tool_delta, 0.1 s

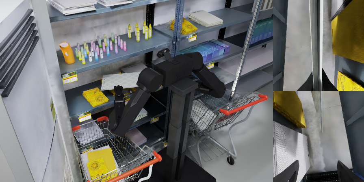R 209 1072 1789, -91 -3 41, 9 -99 12, 59. L -145 1061 1613, -11 6 99, 7 100 -5, 6. Camera 1214, 0 56 83, 100 0 0

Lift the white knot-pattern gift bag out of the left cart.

R501489491503506484501 L510506573502519505494
